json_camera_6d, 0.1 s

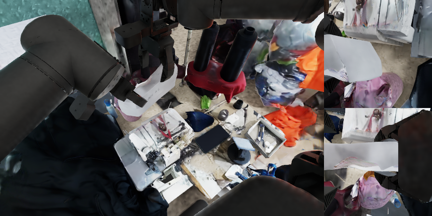R -27 -113 539, -11 61 78, -69 -61 38, 85. L -84 -36 548, 32 24 92, -69 -60 40, 55. Camera 699, 0 -55 -83
{"right": {"position": [-0.027, -0.113, 0.539], "rotation": [-0.714, 0.497, -0.493, -0.691, -0.614, 0.381], "gripper": 0.085}, "left": {"position": [-0.084, -0.036, 0.548], "rotation": [-0.644, 0.765, 0.028, -0.694, -0.599, 0.399], "gripper": 0.055}}

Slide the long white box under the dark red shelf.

{"right": {"position": [-0.025, -0.085, 0.566], "rotation": [-0.710, 0.493, -0.502, -0.697, -0.596, 0.400], "gripper": 0.086}, "left": {"position": [-0.084, -0.036, 0.548], "rotation": [-0.644, 0.764, 0.028, -0.693, -0.599, 0.400], "gripper": 0.016}}
